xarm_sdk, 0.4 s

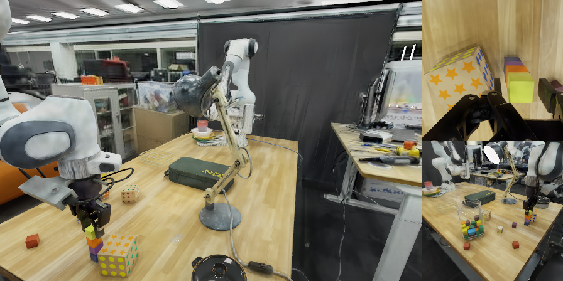R 399 -3 95, -1 0 -100, -5 100 0, 47. Camera 155 -488 490, 83 46 -30, 49 -87 2
arm.set_servo_cartesian([399.4, -2.9, 94.7, -180.0, -0.4, -177.0])
arm.set_gripper_position(451)

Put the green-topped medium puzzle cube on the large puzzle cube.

arm.set_servo_cartesian([398.8, -2.1, 122.7, -180.0, -0.3, -177.0])
arm.set_gripper_position(604)
